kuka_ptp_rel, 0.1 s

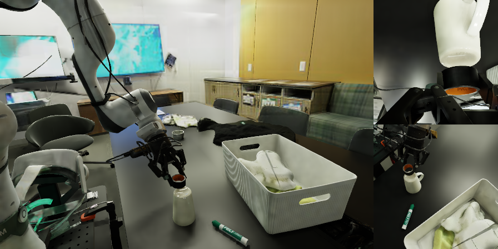R joints 53 18 -24 -140 -52 134 145, 430 83 145, 20 -64 -74, 95 31 -1, 47. Camera 278 -429 508, 34 89 -30, 93 -37 -6

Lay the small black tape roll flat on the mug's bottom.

PTP_REL {A1 -0.14, A2 -0.10, A3 0.06, A4 0.00, A5 0.03, A6 0.10, A7 -0.11}
GRIP(7.8)
